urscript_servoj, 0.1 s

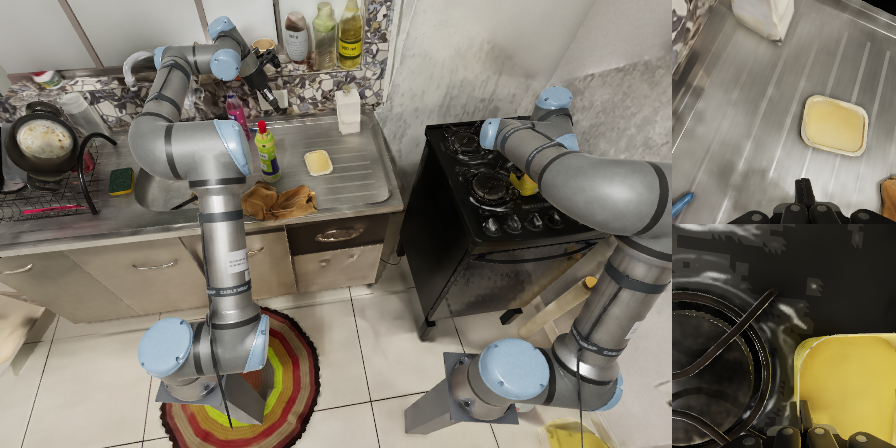R joints -93 -115 -94 -58 82 -21, 629 -558 275, 5 -15 -99, 31 -94 16, 3. L joints -80 -139 -47 -87 66 65, 830 255 333, 3 -41 -91, -83 -52 20, 1. Camera -193 4 1159, 56 2 -83, 6 -100 1
servoj([-1.6157, -2.0052, -1.6399, -1.0159, 1.4248, -0.3706]) # right
rq_move(247) # right
servoj([-1.4014, -2.4175, -0.8204, -1.5098, 1.1509, 1.1422]) # left
rq_move(253) # left

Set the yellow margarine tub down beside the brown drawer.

servoj([-1.6119, -1.9715, -1.5916, -1.0985, 1.4246, -0.3668]) # right
rq_move(254) # right
rq_move(255) # left
